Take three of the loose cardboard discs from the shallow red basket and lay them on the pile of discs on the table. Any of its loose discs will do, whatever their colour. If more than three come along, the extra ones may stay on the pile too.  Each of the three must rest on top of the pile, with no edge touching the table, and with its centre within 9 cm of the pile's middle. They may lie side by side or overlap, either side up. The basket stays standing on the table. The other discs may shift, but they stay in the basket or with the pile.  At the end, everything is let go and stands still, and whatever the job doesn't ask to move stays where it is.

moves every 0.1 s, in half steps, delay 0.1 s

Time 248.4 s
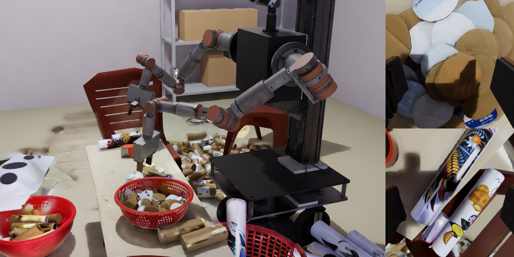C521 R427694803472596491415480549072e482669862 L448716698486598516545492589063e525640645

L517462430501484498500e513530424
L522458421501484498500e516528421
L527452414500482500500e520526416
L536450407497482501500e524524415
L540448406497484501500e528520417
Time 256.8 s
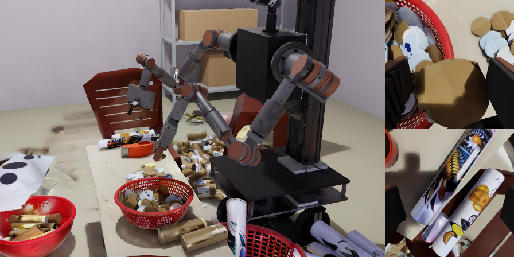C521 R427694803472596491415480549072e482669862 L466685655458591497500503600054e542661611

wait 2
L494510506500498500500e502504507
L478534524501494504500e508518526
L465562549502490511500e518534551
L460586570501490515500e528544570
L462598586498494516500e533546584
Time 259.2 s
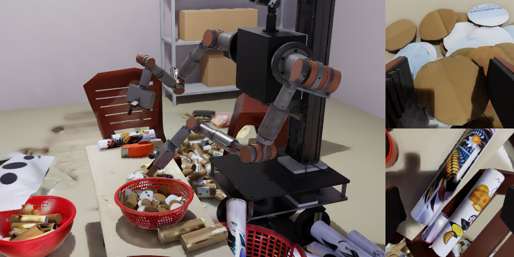C521 R427694803472596491415480549072e482669862 L454721693435576495498506600054e556676643

L500502500500500500509
hold
hold
hold
hold
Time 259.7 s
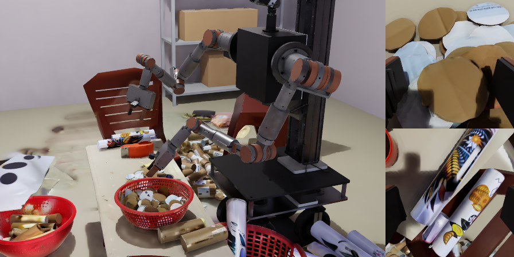C521 R427694803472596491415480549072e482669862 L454721693435576495499506600063e556676643

hold
L499488502
L499476504
L498480506
L499490504
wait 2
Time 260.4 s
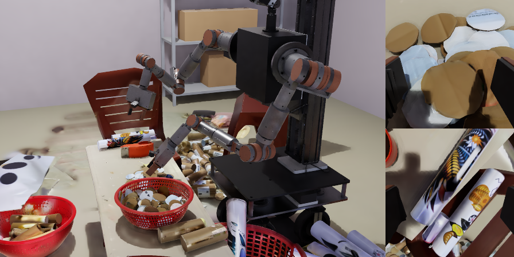C521 R427694803472596491415480549072e482669862 L454718693436576494498506600063e555676643

hold
L499496491502496501500e497498497
L500482466508484496500e491496484
L502464435513468492500e481488470
L504446412518458492500e473484456
L513432398520452492500e469478444
L524422392522448491500e467474439
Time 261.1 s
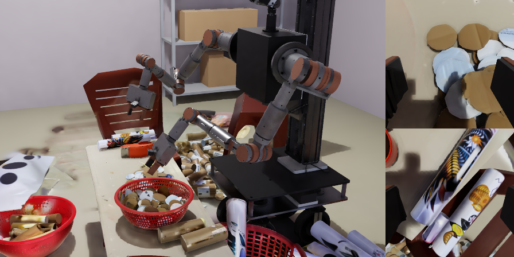C521 R427694803472596491415480549072e482669862 L456709678443581487472496596063e551673637

L532416395521448490500e466468436
L538414401517452493500e467466439
L540416412515458495500e472466443
L540428425512466496500e477470451
L533442444507476498500e484476462
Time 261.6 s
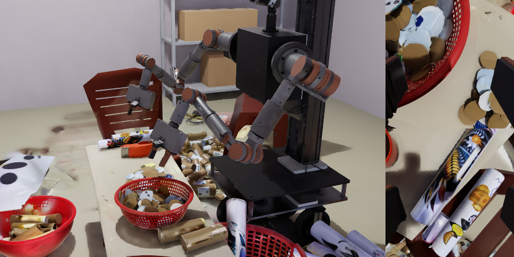C521 R427694803472596491415480549072e482669862 L466689653457588479433485572063e544665622

L520466467503486499500e489484477
L507486488e495494492
hold
hold
hold
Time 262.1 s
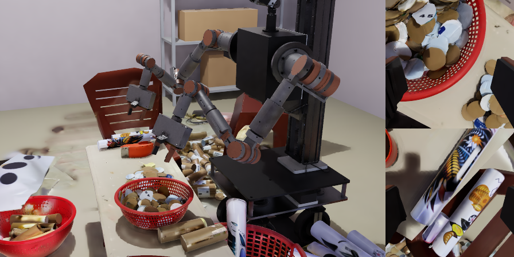C521 R427694803472596491415480549072e482669862 L470682647460589477426484566063e542663617

hold
L495520496502496501500e506506496
L485568482504490499500e523518485
L483620464505484498500e540530472
L489648449506480496500e548534466
L498642446504482495500e547530470
L506596460501488496500e533520480
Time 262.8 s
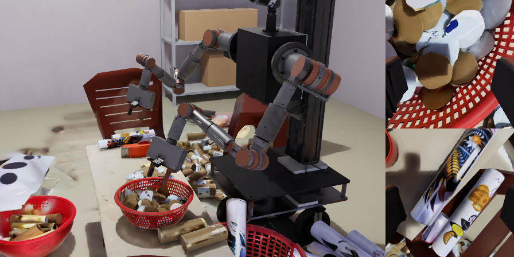C521 R427694803472596491415480549072e482669862 L466707640463590477419481555063e549668612

L506540483e514508490
L501508496
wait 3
L500502500
L501506498
L501508498
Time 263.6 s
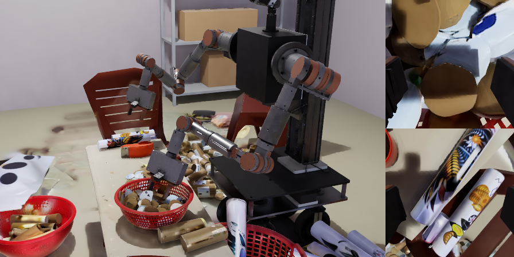C521 R427694803472596491415480549072e482669862 L467716636465591476417482552063e553670610

L500506500
L500504500
L500504500
L501506498
L499506497
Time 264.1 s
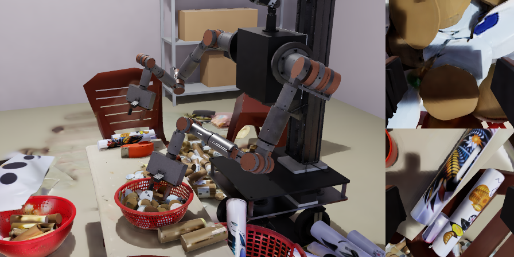C521 R427694803472596491415480549072e482669862 L466717636465591476417482552063e553670610

L501504498
L500504500
L500506500
L500506500
L500504500
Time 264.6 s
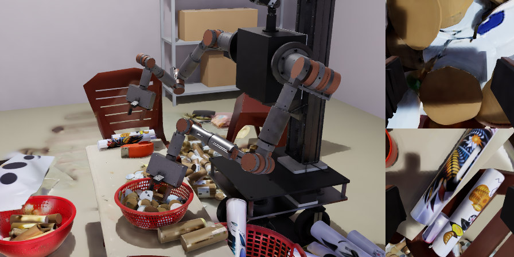C521 R427694803472596491415480549072e482669862 L466718635465591476417482552063e553670610

L499504497
hold
hold
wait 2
L497504503
L492506504
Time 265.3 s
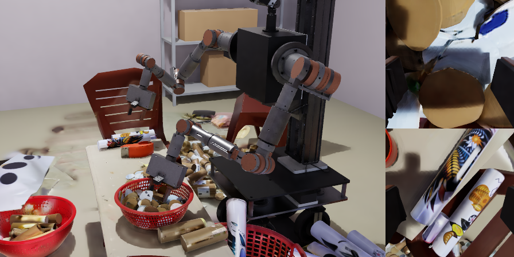C521 R427694803472596491415480549072e482669862 L466719635465591476417482552063e554670610

L492506504
L496502501500500500495
L500500500500500500495
L500500500499500502495
L499500502500500500495
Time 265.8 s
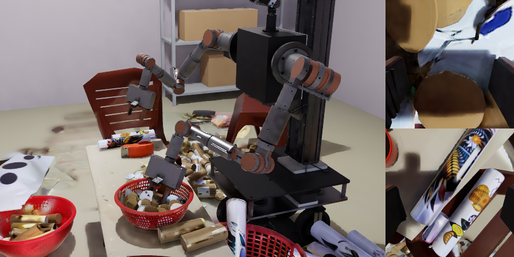C521 R427694803472596491415480549072e482669862 L465720635465590475416482552059e553670610

L500500500500500500495
L500500500500500500495
L500500500500500500495
L499500502500500500495
L500500500500500500495
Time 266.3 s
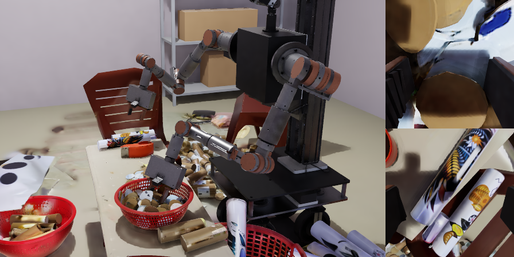C521 R427694803472596491415480549072e482669862 L465721635465590475416482552053e553670610

L500500500500500500495
L500500500500500500495
L496498501500500500508
L492496499
L494484498
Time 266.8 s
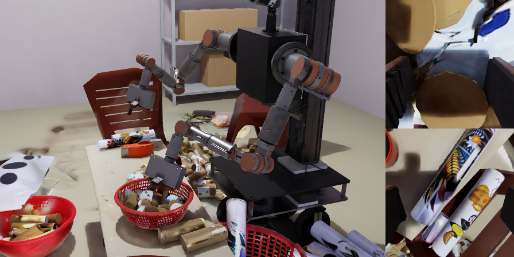C521 R427694803472596491415480549072e482669862 L465720635465590475416482552052e553670610

L499476496
L501472496
L501482498
L498494499
hold
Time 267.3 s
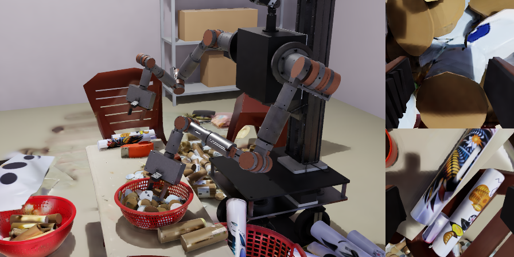C521 R427694803472596491415480549072e482669862 L465716635465591476416482551052e551668610

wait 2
L495464507e485488501
L492386523501506498500e452460504
L492332533499514497500e430436506
L496358528500512500500e441442504
L498436512e474474501
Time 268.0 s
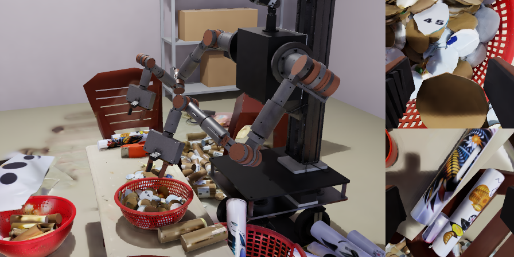C521 R427694803472596491415480549072e482669862 L464692639466591477419484556052e543661610

L499486504
hold
hold
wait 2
L498504506498504499500e499500504
L489516526497512497500e495500515
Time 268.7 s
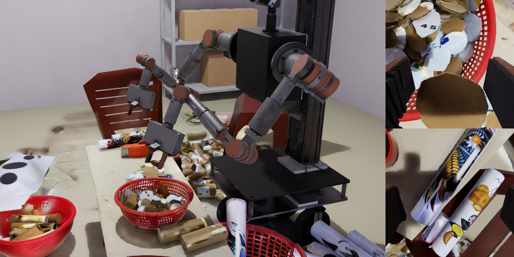C521 R427694803472596491415480549072e482669862 L464687640465591478420484557052e539658612

L479532552499522491500e487498531
L474544578498530489500e482494549
L472552596497536486500e478492560
L473558609497544484500e477488570
L474560618497548486500e476484577
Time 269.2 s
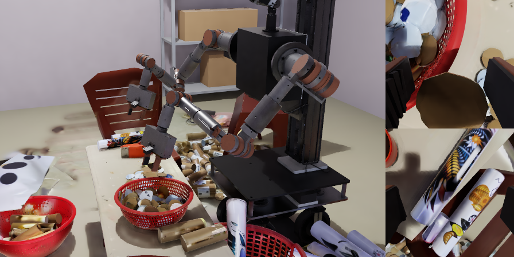C521 R427694803472596491415480549072e482669862 L458699658469594484437492577052e535656623

L482560621496548488500e480480580
L489556619496548488500e481476582
L493552612496548488500e483474581
L497544603496544492500e487472576
L500536587498538495500e491474565
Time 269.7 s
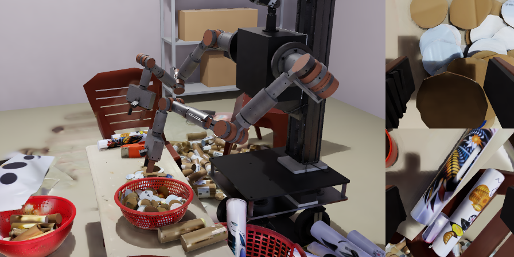C521 R427694803472596491415480549072e482669862 L454714689475597494477501597052e531651642

L502528571498530495500e495476556
L502518552497522497500e496480545
L502508530498514499500e499488525
L500504511e499496508
hold
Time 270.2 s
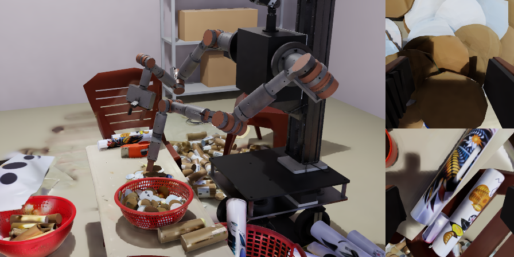C521 R427694803472596491415480549072e482669862 L454720702477597497499503600052e530647654

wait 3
L502504501
L502508501
L502510501
L502508501
L502508501
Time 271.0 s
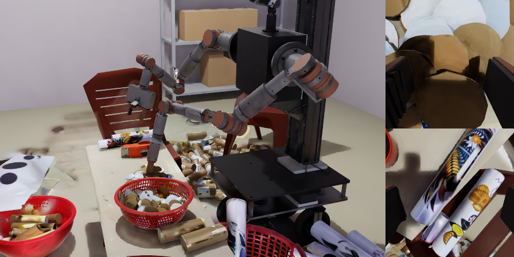C521 R427694803472596491415480549072e482669862 L454721703477597497499503600052e530647654

L499508502
L500504500
L502500501500500500514
L500500500500500500514
L500500500500500500505
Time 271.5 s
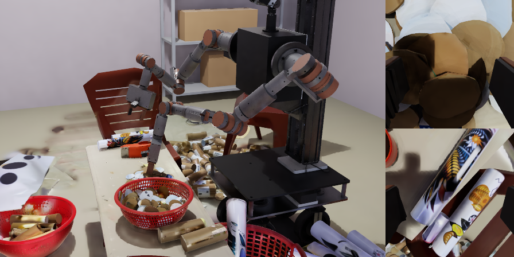C521 R427694803472596491415480549072e482669862 L454722703477597497499503600064e530647654

hold
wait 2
L499488497
L497476497
L497484497
L498496499
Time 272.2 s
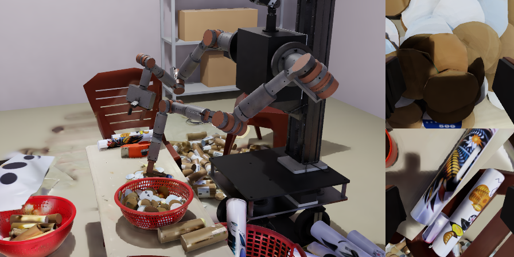C521 R427694803472596491415480549072e482669862 L454720703477597497500503600066e530647654

hold
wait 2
L502484501e496496499
L506444500e493492489
L511400498e488486481
L517380493e485482477
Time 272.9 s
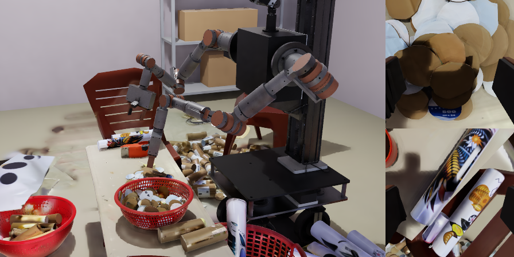C521 R427694803472596491415480549072e482669862 L455711702477597497500504600066e529646652

L519390488e485482477
L514426490e491486484
L506470496e496494494
L501496498
hold
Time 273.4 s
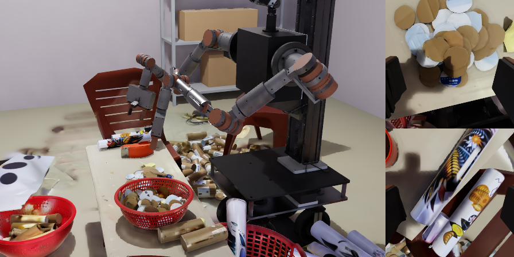C521 R427694803472596491415480549072e482669862 L459692701477597497501503600066e526643648

hold
hold
hold
hold
hold
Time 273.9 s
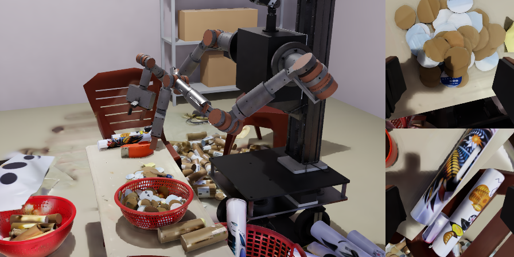C521 R427694803472596491415480549072e482669862 L459692701477597497501503600066e526643648

hold
hold
hold
hold
hold
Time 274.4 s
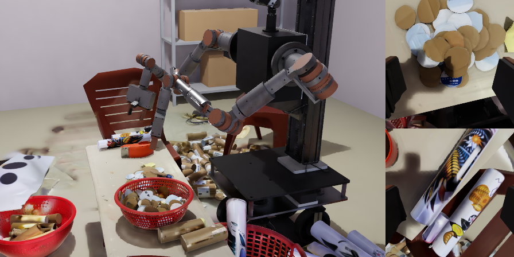C521 R427694803472596491415480549072e482669862 L459692701477597497501503600066e526643648

hold
hold
hold
hold
hold
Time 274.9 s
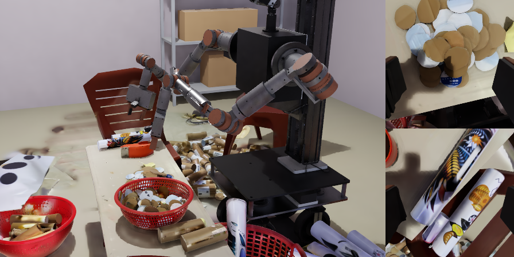C521 R427694803472596491415480549072e482669862 L459692701477597497501503600066e526643648

done
